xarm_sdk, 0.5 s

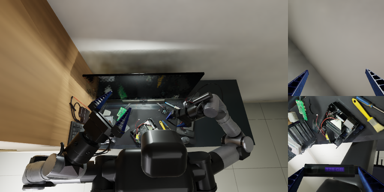R 251 -151 318, -7 56 -82, -42 -77 -49, 93. L 236 120 780, 73 -65 21, 68 68 -26, 103. Camera 67 40 1253, 37 -1 -93, -3 -100 0
right.set_servo_cartesian([250.7, -150.6, 317.7, -149.4, 16.8, -18.9])
right.set_gripper_position(761)
left.set_servo_cartesian([236.4, 119.7, 780.0, -50.6, 70.6, -93.8])
left.set_gripper_position(850)

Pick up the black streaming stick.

right.set_servo_cartesian([250.7, -150.7, 317.6, -149.4, 16.8, -19.0])
right.set_gripper_position(424)
left.set_servo_cartesian([281.4, 105.4, 753.0, -168.2, 88.9, -198.8])
